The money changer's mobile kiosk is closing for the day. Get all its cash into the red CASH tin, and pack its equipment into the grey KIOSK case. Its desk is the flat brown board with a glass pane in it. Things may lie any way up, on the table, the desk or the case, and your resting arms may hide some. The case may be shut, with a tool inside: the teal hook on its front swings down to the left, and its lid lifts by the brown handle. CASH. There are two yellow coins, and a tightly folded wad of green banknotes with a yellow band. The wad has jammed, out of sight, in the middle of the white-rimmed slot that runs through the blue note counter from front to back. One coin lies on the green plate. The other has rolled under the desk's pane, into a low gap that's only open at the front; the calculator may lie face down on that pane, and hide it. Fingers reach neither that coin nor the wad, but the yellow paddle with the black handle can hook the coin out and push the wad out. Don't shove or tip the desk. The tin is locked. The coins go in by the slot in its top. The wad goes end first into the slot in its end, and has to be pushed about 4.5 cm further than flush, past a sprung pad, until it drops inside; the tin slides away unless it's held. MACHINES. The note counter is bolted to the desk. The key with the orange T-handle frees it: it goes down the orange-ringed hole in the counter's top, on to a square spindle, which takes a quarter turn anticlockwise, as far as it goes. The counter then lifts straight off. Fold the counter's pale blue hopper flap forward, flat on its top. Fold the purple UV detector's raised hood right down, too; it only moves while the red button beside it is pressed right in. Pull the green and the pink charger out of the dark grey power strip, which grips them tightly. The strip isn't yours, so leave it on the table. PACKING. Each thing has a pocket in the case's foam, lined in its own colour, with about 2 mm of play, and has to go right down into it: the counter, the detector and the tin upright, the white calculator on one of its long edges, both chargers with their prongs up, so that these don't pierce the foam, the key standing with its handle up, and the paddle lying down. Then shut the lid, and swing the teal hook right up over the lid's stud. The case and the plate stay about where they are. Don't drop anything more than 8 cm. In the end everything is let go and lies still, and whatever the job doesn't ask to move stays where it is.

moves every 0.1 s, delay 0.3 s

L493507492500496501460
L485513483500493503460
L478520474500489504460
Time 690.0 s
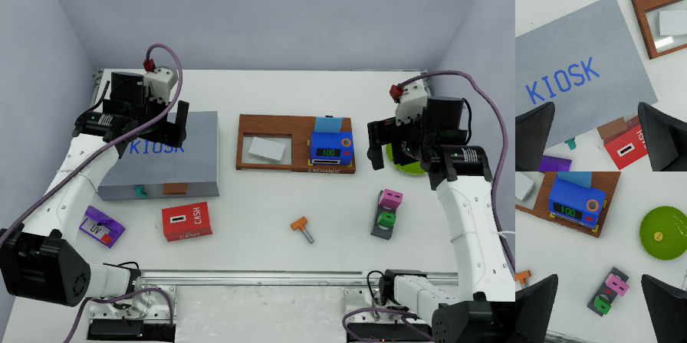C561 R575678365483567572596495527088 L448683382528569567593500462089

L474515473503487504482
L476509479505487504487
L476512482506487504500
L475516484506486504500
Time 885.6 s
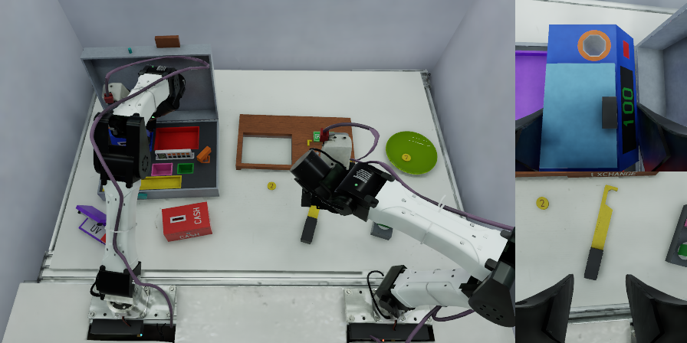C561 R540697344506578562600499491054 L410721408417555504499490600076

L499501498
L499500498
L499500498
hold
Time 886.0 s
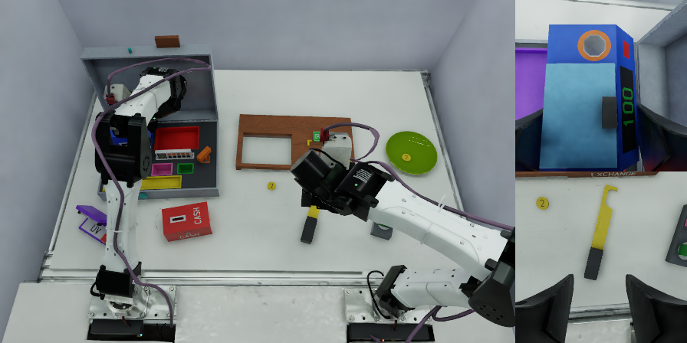C561 R540697344506578562600499491054 L411722408417555504499491600076

hold
L499498500
L499498500
L499498500
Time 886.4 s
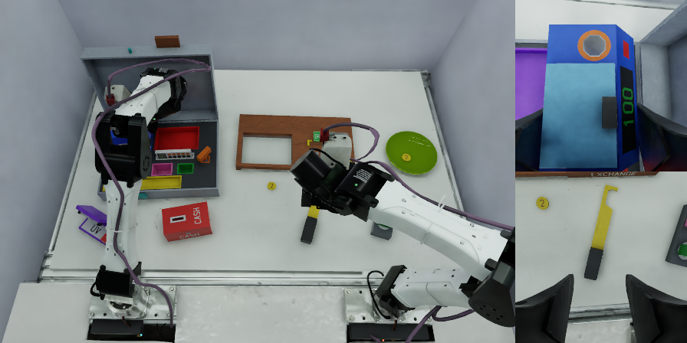C561 R540697344506578562600499491054 L410722407417555504499492600076

L499498500
L497499501
L496500501
L497502501
L498504501
L498504501
L498504502
L498504501
L498503501
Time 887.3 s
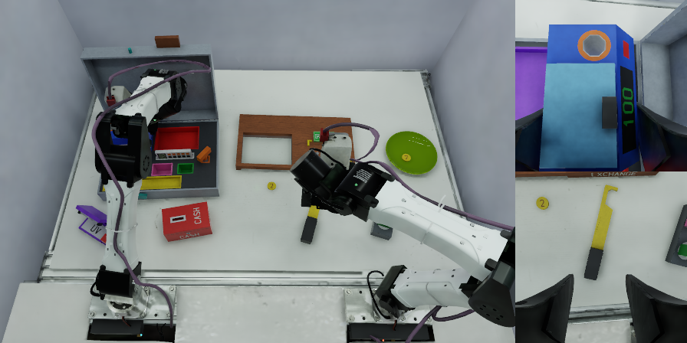C561 R540697344506578562600499491054 L410723408417555504499491600076

L497503500
L496501499
L495501498
L494500497
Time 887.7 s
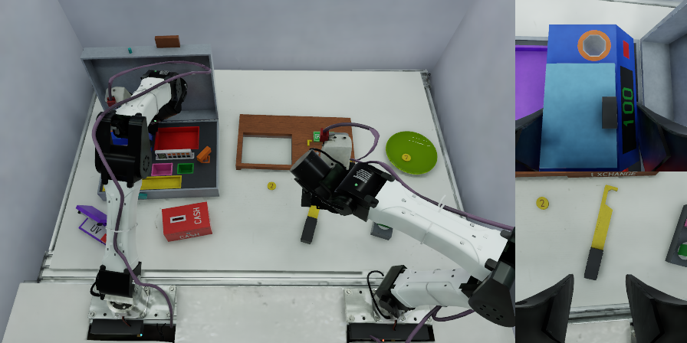C561 R540697344506578562600499491054 L411724408417555504499491600076

L493497497
L493495497
L493496497
L493497498
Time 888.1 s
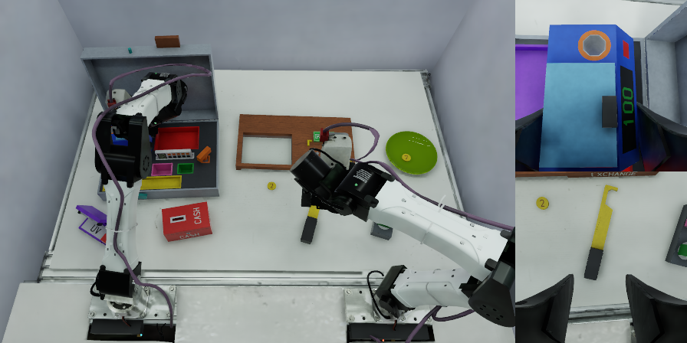C561 R540697344506578562600499491054 L410726407417555504499492600076

L496498499498499501490
L499498500497500501490
L501500501496500502490
L502504501495500504490
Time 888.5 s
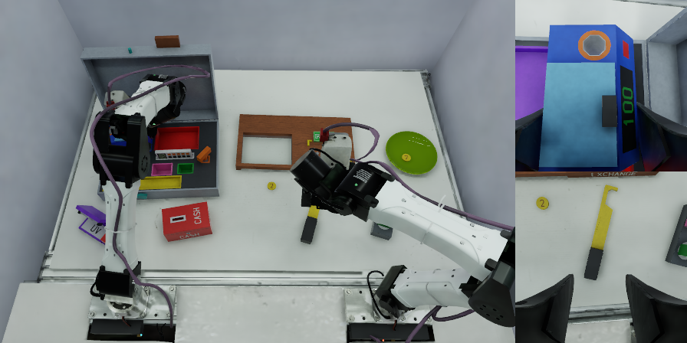C561 R540697344506578562600499491054 L409726407417555504499491600076

L501507500495500504490
L501506500496500505490
L501502500498501505490
L500499500498501504490
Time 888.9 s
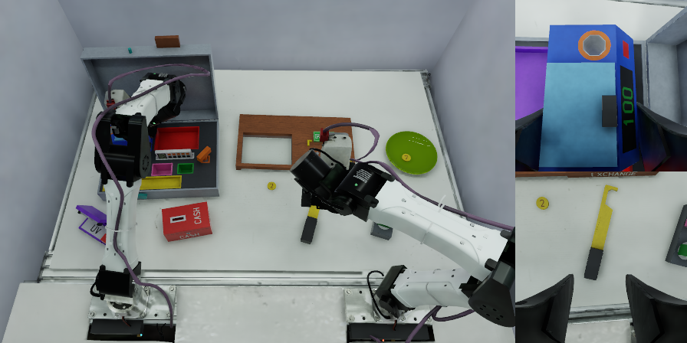C561 R540697344506578562600499491054 L409728407416555502498493600076

L500499500498501504490
L500499500498501503490
L500499500498501503490
L500499500498501503490
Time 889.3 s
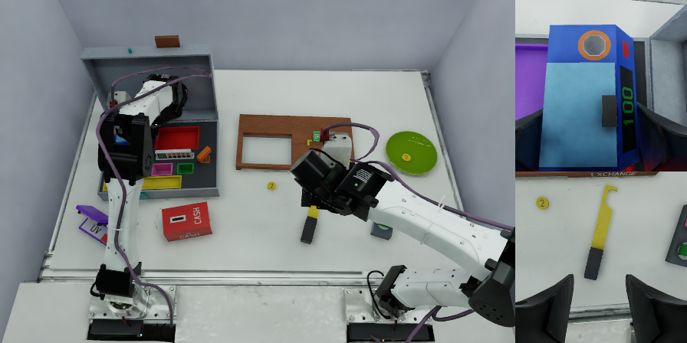C561 R540697344506578562600499491054 L409728407416553501498494600076

L500499500498501503490
hold
hold
hold
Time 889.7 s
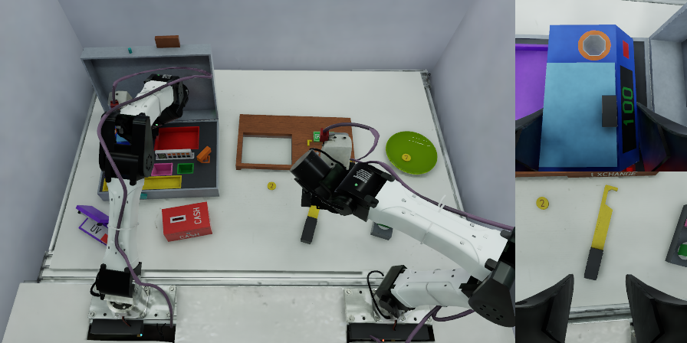C561 R540697344506578562600499491054 L409728407415552501498495600076

hold
hold
R511505508498501500490 L500499500500500500514
R523511516496503501489 L500499500500500500513
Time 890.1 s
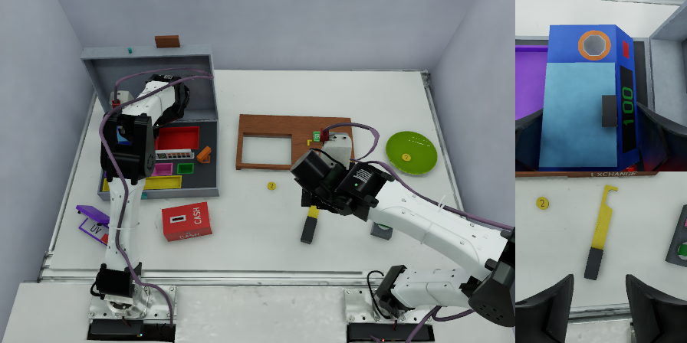C561 R540697344506578562600499491054 L409729407414551501498495600076

R528514519495503501492 L500499500500500500512
R529516520494501502500 L503504499500499497500
R525514521494499504500 L504505498500499495500
R525514524494498505500 L505503498500499495500
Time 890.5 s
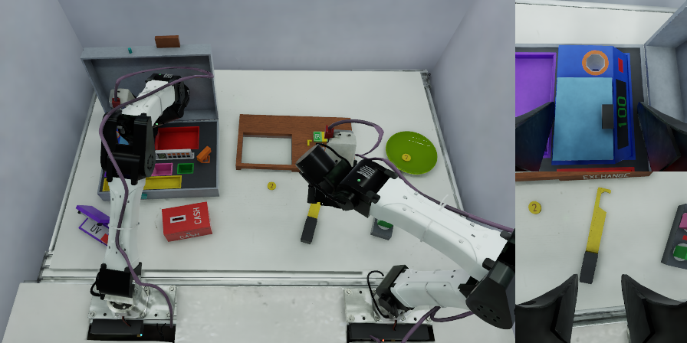C561 R546700348511580559599498485044 L408726408412547502500495600088

R517511518496498504500 L505503498500499495500
R515513518496496504500 L505498498500499495500
R516516519495496504500 L505493498500499495500
R524518524494498504500 L506487498500500495500
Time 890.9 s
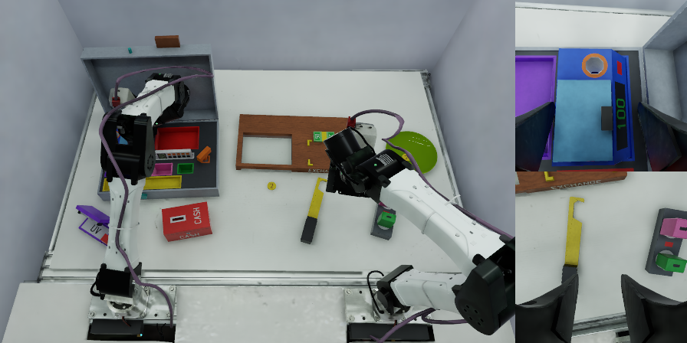C561 R558704354512584553598499479044 L408726407412547502500495600088

R519514520496499503500 L506489498500500495500
R517514520496498503500 L507484495500504495500
R518511523497498504500 L509478493500507495500
R524514528496499505500 L511471492499510495500
